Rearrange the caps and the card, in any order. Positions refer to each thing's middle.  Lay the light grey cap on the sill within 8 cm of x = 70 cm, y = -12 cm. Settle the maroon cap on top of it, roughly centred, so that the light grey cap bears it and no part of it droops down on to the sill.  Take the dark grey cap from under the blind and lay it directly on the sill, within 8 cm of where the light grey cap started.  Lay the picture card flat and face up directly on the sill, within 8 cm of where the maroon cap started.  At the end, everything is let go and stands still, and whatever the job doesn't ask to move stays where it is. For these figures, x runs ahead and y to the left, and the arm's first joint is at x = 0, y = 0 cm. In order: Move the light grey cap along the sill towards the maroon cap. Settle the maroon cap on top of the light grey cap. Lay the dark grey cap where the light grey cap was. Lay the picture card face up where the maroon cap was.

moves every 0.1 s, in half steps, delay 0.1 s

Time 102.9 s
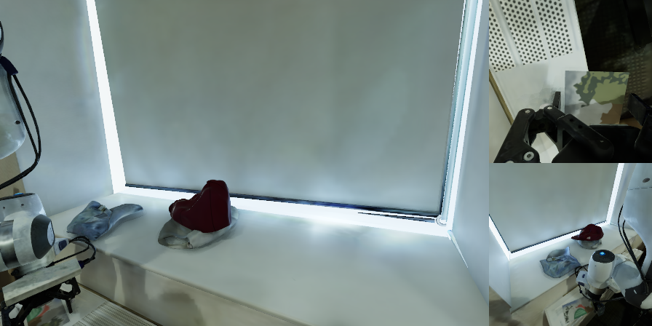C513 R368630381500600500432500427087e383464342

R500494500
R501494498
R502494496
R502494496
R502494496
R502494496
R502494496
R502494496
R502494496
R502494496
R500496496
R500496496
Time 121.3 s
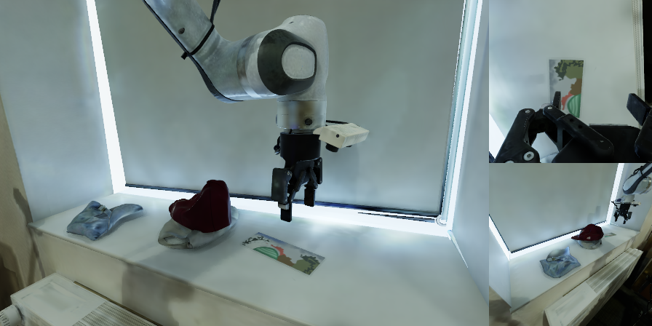C513 R525555363498600501432499426087e442438293

R492492489
R497494494
hold
hold
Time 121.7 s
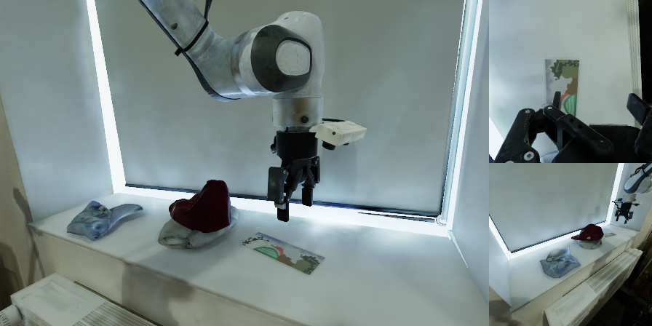C513 R523553361499600500432500426087e440436292

R504504502
R504504502
R504504502
R504504502
R503504504
R503504504
R503502504
R503502504
R503502504
R503502504
R503502504
R503502504
R503502504
R503502504
R503500504
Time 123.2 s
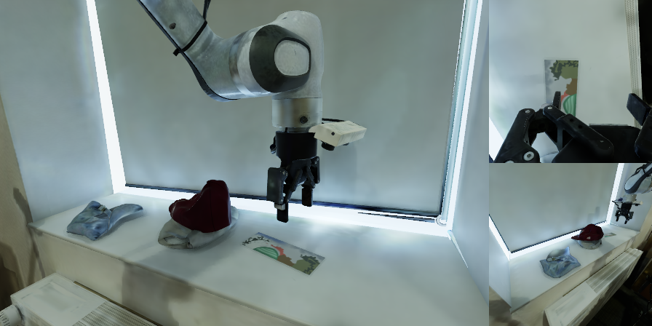C513 R523554361499600501432500427087e440436292

R503500504
R503500504
hold
hold
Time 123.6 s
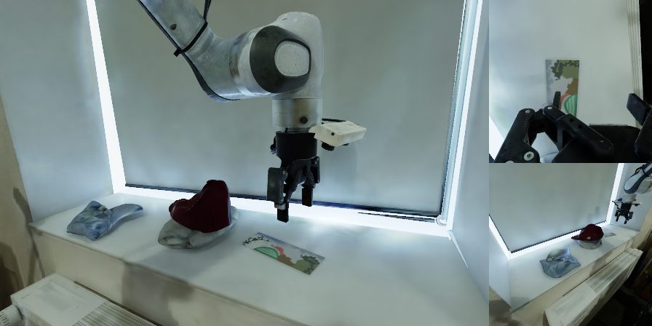C513 R523554361499600501432500427087e440436292

hold
hold
hold
hold
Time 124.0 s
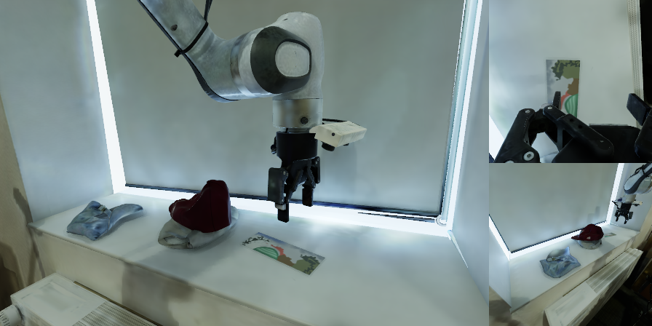C513 R524554362499600501432500427087e440437292

hold
hold
hold
hold
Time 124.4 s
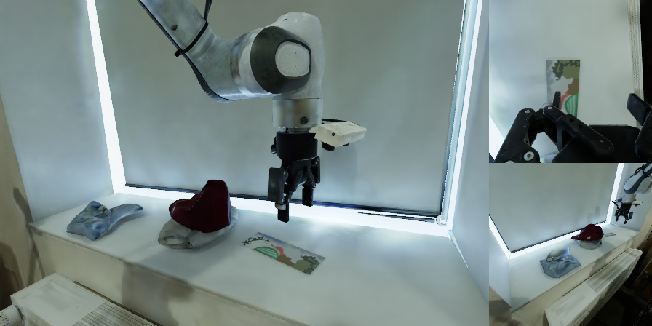C513 R524554362499600501432500427087e440437292

hold
hold
hold
hold
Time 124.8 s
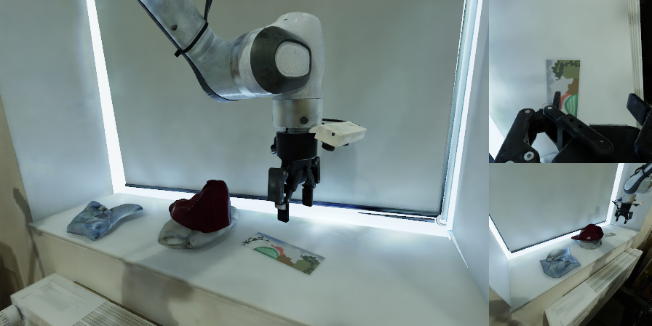C513 R524554362499600501432500427087e440437292

done
